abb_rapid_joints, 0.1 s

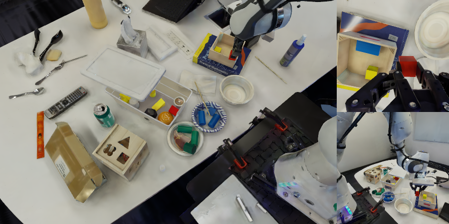R joints -32 29 5 -130 -10 160 -56, 479 -233 163, 1 -1 -100, -60 80 -2, 29. Camera 151 400 896, 35 -28 -89, -63 -78 0
MoveAbsJ [-32.4,29.4,5.3,-129.6,-9.6,159.9,-56.5], vmax, fine, tool0;
g_MoveTo 28.6;

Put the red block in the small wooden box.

MoveAbsJ [-31.8,35.4,4.8,-119.4,-7.3,154.7,-52.1], vmax, fine, tool0;
g_MoveTo 0.0;
